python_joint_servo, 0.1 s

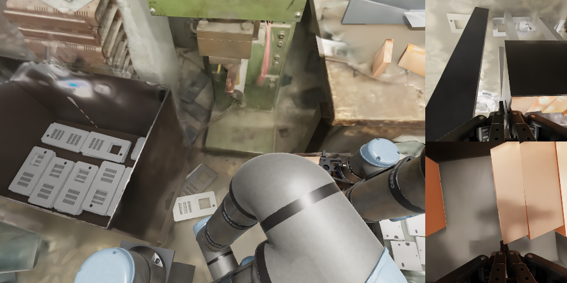R joints -65 -123 -143 -3 92 -65, 384 -254 -121, 1 5 -100, 100 0 1, 0. L joints -144 -146 -144 57 73 -160, 94 -191 -98, 11 -64 -76, 99 17 0, 6. Camera 60 57 762, 45 14 -88, 18 -98 -7
right.servo_j([-1.129, -2.143, -2.493, -0.050, 1.610, -1.142])
right.gripper.move(0.000)
left.servo_j([-2.516, -2.542, -2.511, 0.994, 1.277, -2.792])
left.gripper.move(0.006)

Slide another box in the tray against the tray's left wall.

right.servo_j([-1.165, -1.984, -2.484, -0.228, 1.611, -1.203])
left.gripper.move(0.000)
